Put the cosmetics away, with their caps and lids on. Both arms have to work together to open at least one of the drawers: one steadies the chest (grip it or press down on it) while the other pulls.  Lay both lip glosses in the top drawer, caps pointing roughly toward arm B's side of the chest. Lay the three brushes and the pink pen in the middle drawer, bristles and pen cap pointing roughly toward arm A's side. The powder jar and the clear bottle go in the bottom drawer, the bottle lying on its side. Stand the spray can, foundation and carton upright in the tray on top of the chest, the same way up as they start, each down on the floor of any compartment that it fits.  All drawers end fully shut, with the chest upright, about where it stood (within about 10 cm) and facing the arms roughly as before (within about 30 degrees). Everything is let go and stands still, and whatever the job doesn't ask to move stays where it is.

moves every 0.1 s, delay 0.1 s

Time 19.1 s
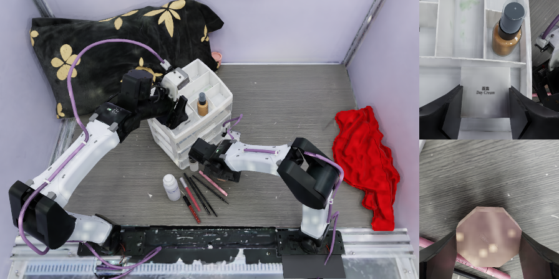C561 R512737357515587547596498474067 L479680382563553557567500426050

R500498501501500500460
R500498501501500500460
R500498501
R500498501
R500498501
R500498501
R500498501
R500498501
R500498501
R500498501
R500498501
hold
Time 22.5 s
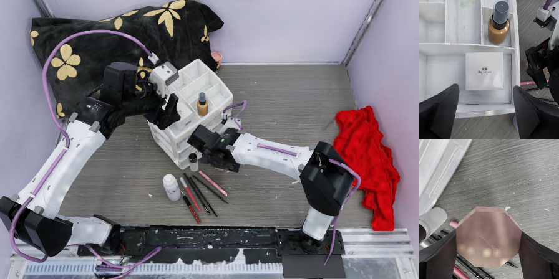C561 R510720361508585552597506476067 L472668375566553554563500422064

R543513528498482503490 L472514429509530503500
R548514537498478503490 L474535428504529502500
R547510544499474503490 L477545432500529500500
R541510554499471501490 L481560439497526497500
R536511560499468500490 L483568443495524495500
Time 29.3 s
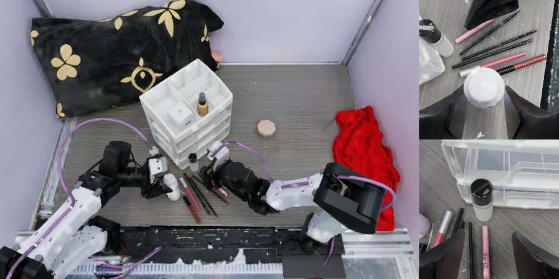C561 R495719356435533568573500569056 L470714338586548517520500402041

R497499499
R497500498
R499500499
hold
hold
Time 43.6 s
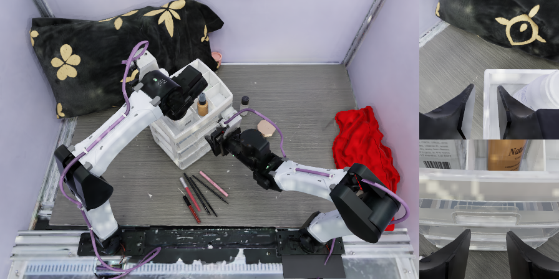C561 R500699376435518574575499566042 L451665384437535570574500567026

R493502507 L500528496500500499500
R492501508 L502525498501500497500
R495498505 L504513501503500495500
R497497503 L504507501504500495500
R499497501 L503501500504500495500
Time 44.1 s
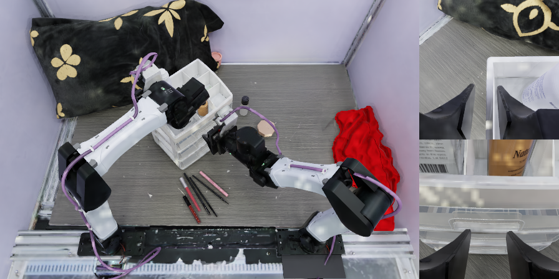C561 R498700378435520573575499566042 L450675383436536568574505567026

R499497501 L502499499503501496500
R499497501 L501497498502501496500
R499497501 L501497498502501497500
R497498504 L500497497502501497500
R494499506 L500497497
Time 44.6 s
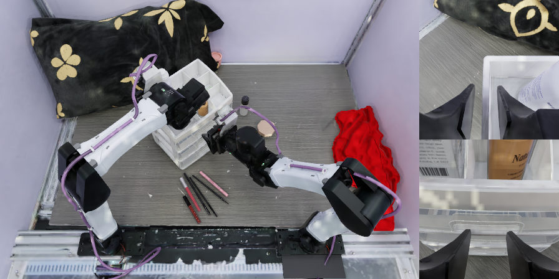C561 R498700378435519574575499566042 L451676384436536568574502567026

R493500508 L500497497501501498474
R493502508 L501497499500501499474
R496501505 L501500500499500500484
R498500503 L500501499498500501495
R500497501500500501536 L500501499499500501495
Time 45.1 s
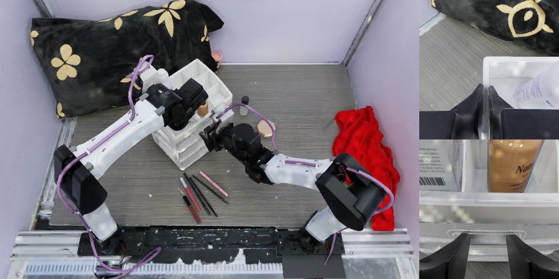C561 R495700380435520573575499566042 L451675383438536570574499567006

R500497501500500501536 L500501500499500500494
R500497501500500501527
R501497502500500501511
R501497502500500501511
R500497502500500501511
R499497500500500500511
R499497500500500500511
R499497500500500500511
R500497501501500500511
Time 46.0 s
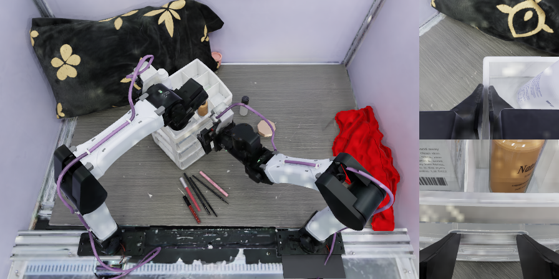C561 R495700380435520573575499567066 L451675383438536570574499567006

R500497501501500501511
R500497500501500501511
R499497500501500501511
R499498500501500501511
R500498501501500501511
R500497501501500501511
R500498501501500501511
R499498500501500501511
R499498500501500501511
R509500489500500500511
R519502478500501499511
R528503468499500499511
R534504462499501499511
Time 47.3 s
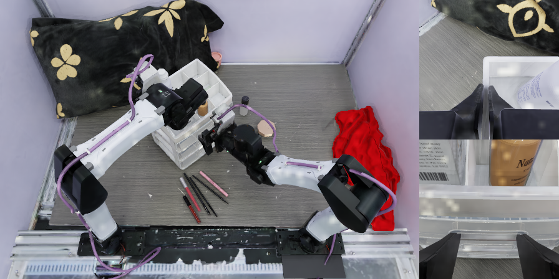C561 R497700378435520573574499567066 L451675383438536569574499567006

R533505463499501499511
R532505464500501500511
R532506465500501500511
R532506465500501500511
R529506468500501500511
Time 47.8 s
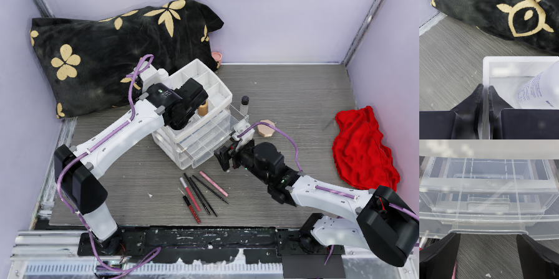C561 R509700365435520573574499567066 L451675383438536569574499567006

R527506470499501499511
R520503479500501500511
R514500486500501500511
R507500494500501501511
R503500498501501501511
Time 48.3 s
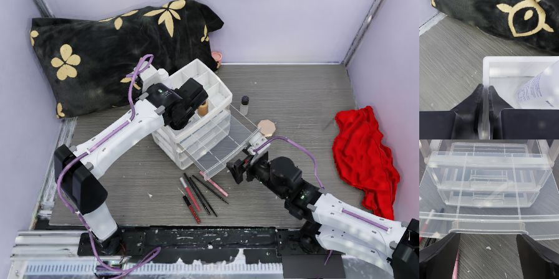C561 R518700356434520573574499567066 L451675383438536569574499567006

R501500499501501501511
R501500499501501501511
R501500500501501501496 L500501500500500501518
L500501500500500501518
L500501500500500501517
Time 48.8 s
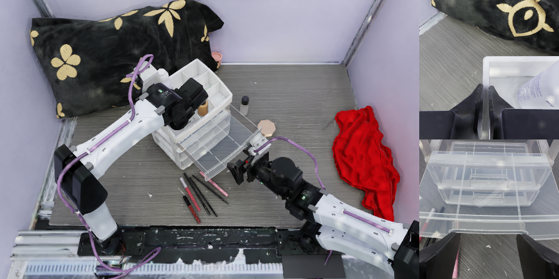C561 R518699355434519573574499567065 L451675383438537569574499567014

R501506498
R502515497497500497500
R502520497495500495500
R503521497495500494500
R502518498495500495500
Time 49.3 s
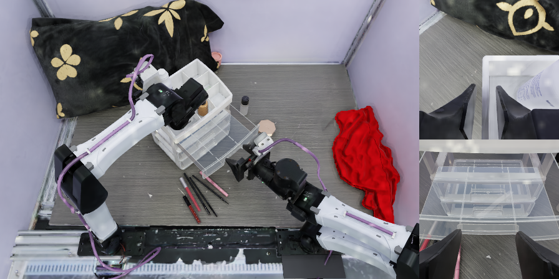C561 R518695356434512574575500566064 L451675383438537569574499567024

R502515498496500496500
R502511498497500497500
R502507498
R501503499
R510508491497501497500 L497488498497500504500
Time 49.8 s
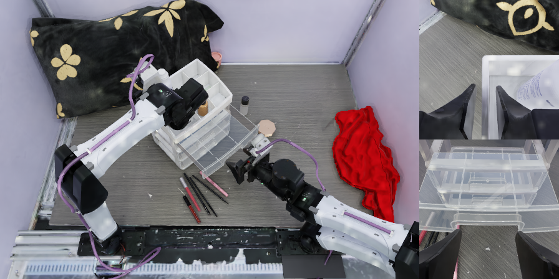C561 R518699355435518574575499566064 L451675383438537569574499567024

R520514482495501494500 L495478495494500507500
R524509477496502496500 L497469495494503500500
R524499478498504499500 L498464494494506492500
R507504481492504496480 L494484483487512488526
R492513483486505490480 L492502473480518486526
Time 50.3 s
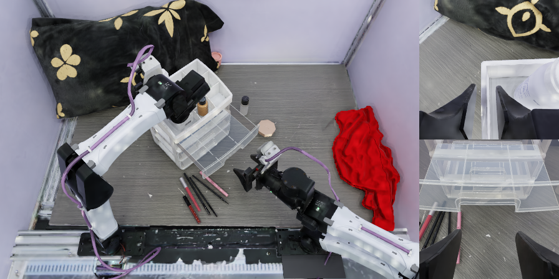C561 R524699349435518574575500566061 L452669383440540569576504564027

R472522473482503480485 L480518459475524484519
R460519465483502475500 L474528452473529482500
R452517452485498473500 L472531453474531481500
R452517445487497472500 L475530456478532480500
R450518448485499474500 L483526466483529482500
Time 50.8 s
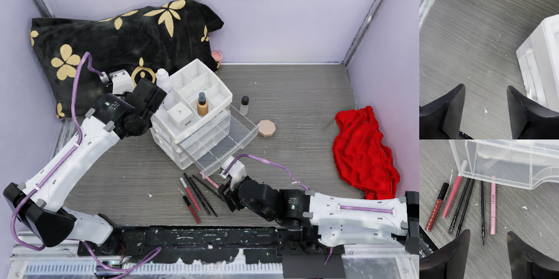C561 R508710331441554560567492574044 L438677365462567563589510544049

R448521452482501475500 L489525473486527484500
R457524474478509478500 L497517484492522488500
R467524488476514481500 L501512491496517490500
R481520504473520485500 L507504499500512492500
R490514517471524487500 L509499504502508493500
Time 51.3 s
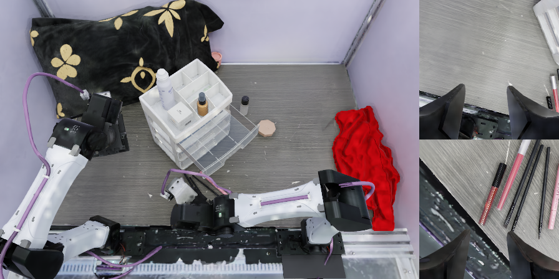C561 R487721317463581545565488575044 L428686354482582555597506524049

R495512531474526492500 L509496507503505493500
R496511537478525495500 L509496507504504493500
R502513523485517497500 L508496507504503494500
R506512509490510498500 L508496507504502494500
R506505498494504499500 L506496506504502495500
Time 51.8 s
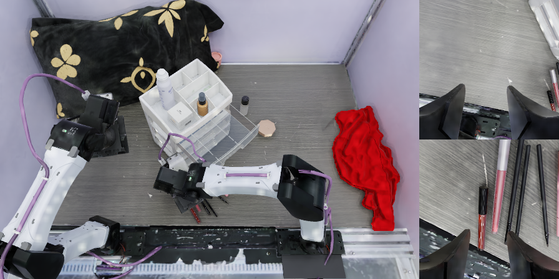C561 R484728330483593532584497554044 L430686354487582555598503519049

R504501496496501500500 L504497504503501496500
R503500497 L502498502502500498500
R503500498 L501499501
R503499499
R502499499
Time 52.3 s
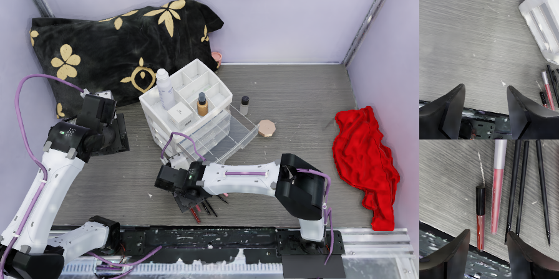C561 R484729329483594530585498552044 L431685355491581558598499518049

R502499499
R502498500
R502498500
R502498500
R502498500
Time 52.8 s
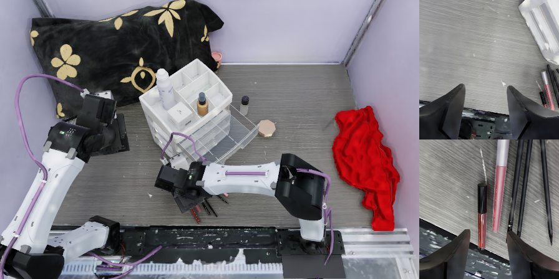C561 R484729329483594529585499553044 L431685355491581558598499518049

R501498501
R500498501
R500498501
R500498501
R500498501
R498504500
R497511500501502500500
R497516500
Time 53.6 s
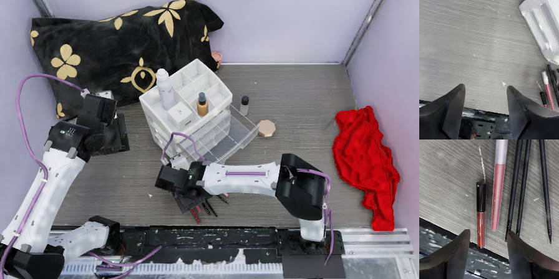C561 R485729328484595528585499553044 L431686355490581558598499518049

R495519500
R494521502
R494522502
R495522503501501500500
R495520502
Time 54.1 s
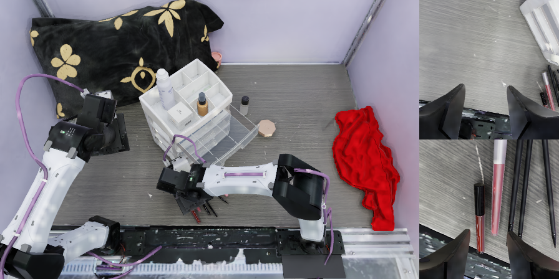C561 R485733328484595528586499551044 L431686355490581558598499518049

R495518502
R494517502
R495517502
R496517502
R496515501
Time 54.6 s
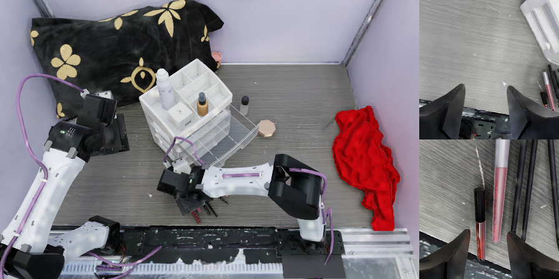C561 R485736328484595528586500551044 L431686355490581558598499518049

R497513501
R496512501
R497512502
R497512501
R498510502
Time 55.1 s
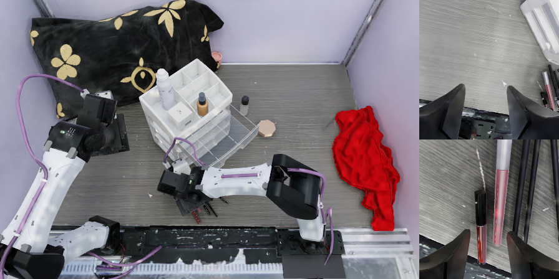C561 R485737328484595528586500551044 L431686355490581557598499518049

R499506501501501499460
R499501502501501500460
R499501501501501500469
R499501501501500500479
R499501501501500500479
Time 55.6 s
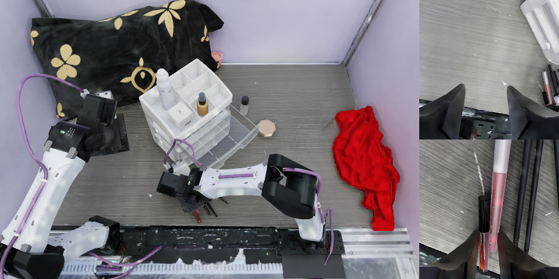C561 R484739329485595529587499550022 L431686355490581557598499518049

R499501501501500500479
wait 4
R503481500500500499490
R507462499500500498490
R508448499502502498490
R506437500504504499490
R501434493509507498490
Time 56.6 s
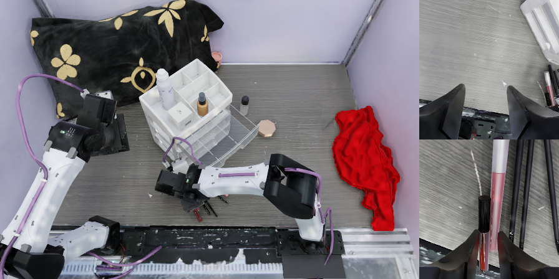C561 R485735329488595530587496549022 L431686355490581557598499518049

R498436484513509495490
R495435476514509497490
R497436473515510498490
R509430485512513502490
R518420496510516507490
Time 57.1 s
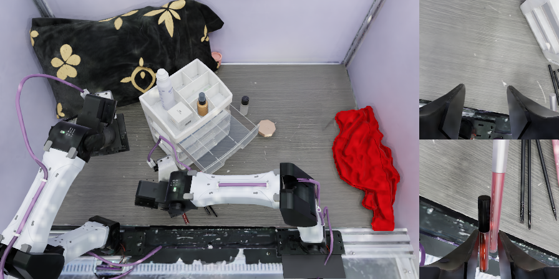C561 R477713322487589544590492542022 L431686355490581557598499518049

R528415515506522512490
R535412527504526516490
R541416538500531519490
R544424546496535521490
R548440556493542522490
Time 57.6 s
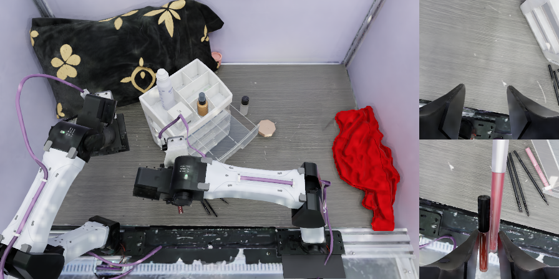C561 R480688327484583553598507518022 L431686355490581557598499518049

R548453560491545523490
R543467564490549526490
R536474566490550530490
R528490560491545526490
R520503554492540523490
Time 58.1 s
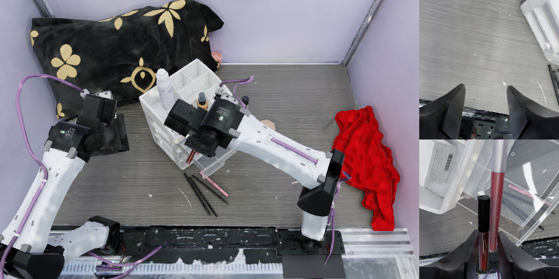C561 R495678355496584554586531458022 L431686355490581558598499518049

R511506537495527520490
R506510525498518517490
R502521509498509512490
R500523501499504510490
R501518497500502509490
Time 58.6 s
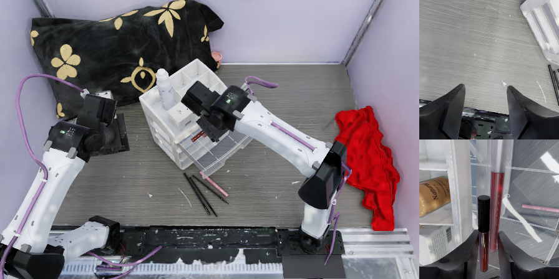C561 R500688369503586551564538433022 L431686355490581558598499518049

R500512497501501509490
R500505499501501508490
R500502498501500508490
R501497498501500507490
R503496496500500506490
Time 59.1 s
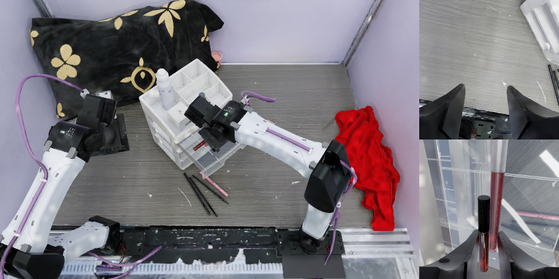C561 R501700368503586550563538432022 L431686355490581558598499518049

R503490497500500506490
R503487497500500506490
R503485497500500506514
R503484496499500506514
R504485496499500505513
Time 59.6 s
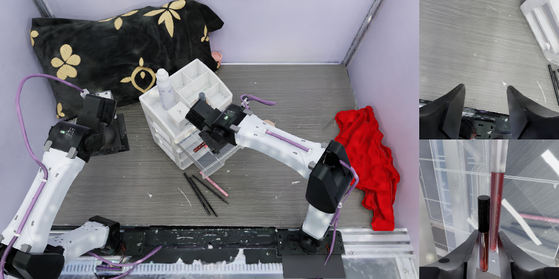C561 R501702368502586551562539432028 L431686355490581558598499518049

R505487495499500504500
R505489495499500503500
R504493495
R503500496
R501509497497499497500
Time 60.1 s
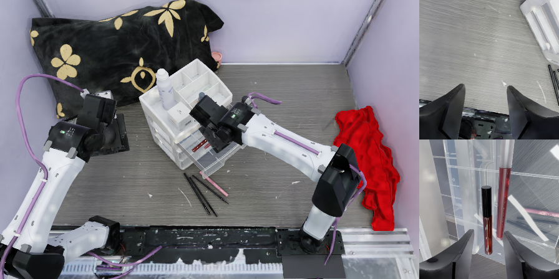C561 R501697368497585552560543432035 L431686355490581558598499518049

R500515498498499495500
R499514499498499495500
R499513500499499495500
R499512500499500496500
R499510500499500496500
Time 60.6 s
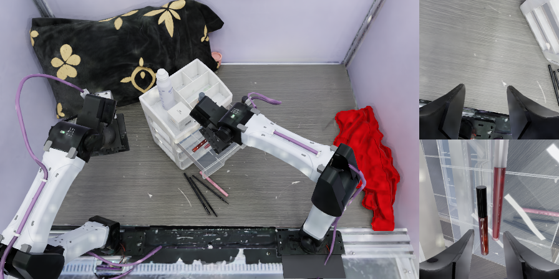C561 R501698367498586550560541432035 L431686355490581558598499518049

R499509501499500497500
R499509501500500497500
R499507501
R499504501
R500501502
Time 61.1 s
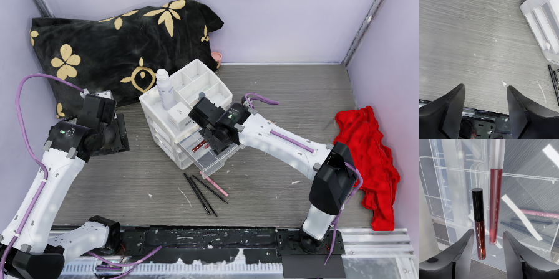C561 R501700367500587549561539431035 L431686355490581558598499518049

R500501502
hold
hold
hold
hold
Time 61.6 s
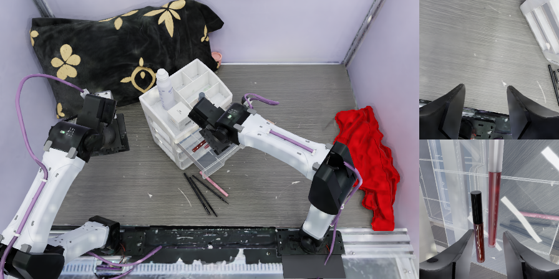C561 R502701367501587550561539431035 L431686355490581558598499518049

R498499500
R498499500
R498499500
hold
hold
hold
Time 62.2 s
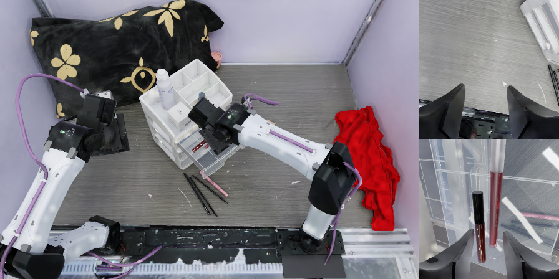C561 R502700368501586550561539431035 L431686355490581558598499518049

hold
R507487494497499496500
R514474489494499493500
R509453493497498495500
R504438497500496498500
R500438496508487499500
R499444494514479499500
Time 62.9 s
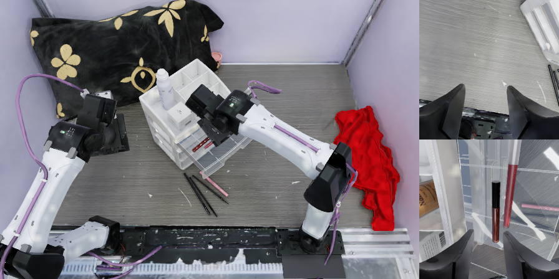C561 R500686368499586551561541432035 L431686355490581558598499518049

R506462481520467493477
R510465473526460491477
R519470464534454489483
R521471462541450489500
R521479465547451489500
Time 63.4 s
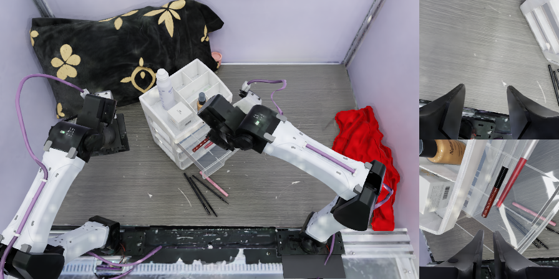C561 R505678357482574565585545473012 L431686355490581558598499518049

R517483469551452489500
R507491476553456488500
R499497482554460488500
R492504488549467489500
R490507492543473492500
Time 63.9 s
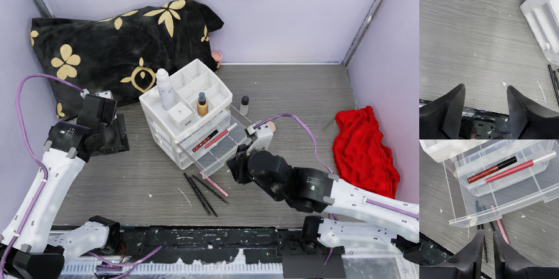C561 R514683342448541575586525545012 L431686355490581558598499518049

R485512496530480495500
R481515499520484498500
R469496513513488504500
R457480525510490509500
R448475543507493508500
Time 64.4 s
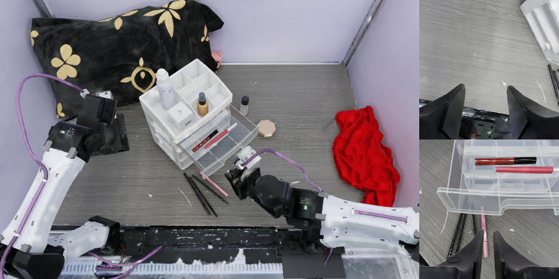C561 R511696341437529572575500566012 L431686355490581558598499518049

R444474555506496507500
R443469555506496508500
R446466552506495510500
R456466541506495510500
R462464536507496511500
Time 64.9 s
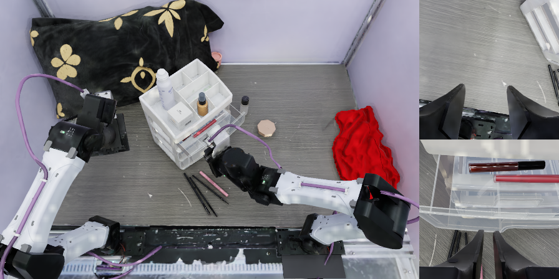C561 R495702360440535572576497564012 L431686355490581558598499518049

R469465528507496510500
R473467523507496509500
R479473517505496507500
R483479513505496506500
R487480510504496506500
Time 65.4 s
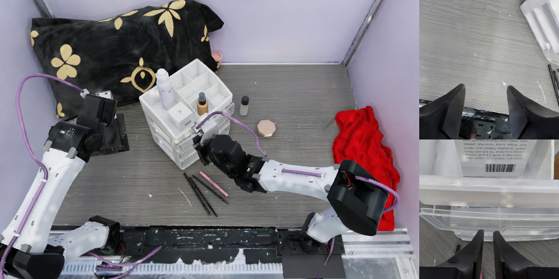C561 R488701367440533573577497564012 L431686355490581558598499518049

R489480508505496506500
R490477508505497506500
R490476507505497507500
R490476507505497507500
R490476507505496507500
